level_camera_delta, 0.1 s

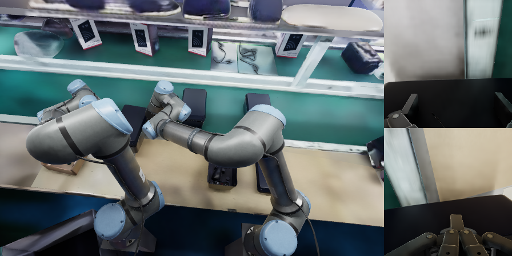R -232 906 618, -40 91 -12, -18 -21 -96, 0. L -392 924 644, 36 93 -6, 17 0 98, 88. Camera 1022, 1 82 57, 100 -2 0

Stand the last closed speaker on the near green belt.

R502500515501499500500 L508499515500499499500
